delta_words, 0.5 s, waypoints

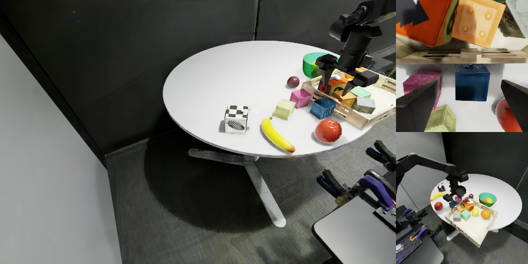R 454 423 600, -2 100 1, 40 2 -92, 71. Camera 527, -7 70 71, 99 10 0

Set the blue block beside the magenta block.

R left 26 down 27 near 18 tipnear 1 cw 2 tipright 1 open 1
